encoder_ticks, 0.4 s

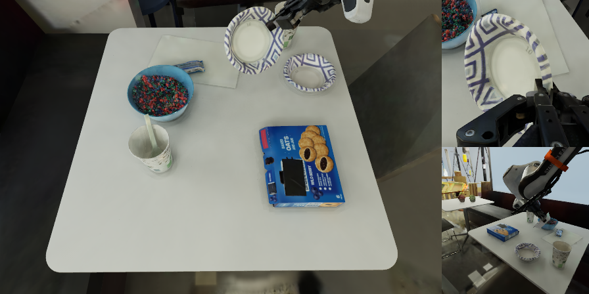R joints 39 32 -35 -111 -17 112 -43, 515 -58 183, -33 -58 -75, -85 52 -2, 7. Camera 1027 -247 580, -45 5 -89, 13 99 0
2495,2407,1654,783,1853,3323,1556,7

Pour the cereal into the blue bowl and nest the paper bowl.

2563,2323,1648,652,1847,3491,1742,7
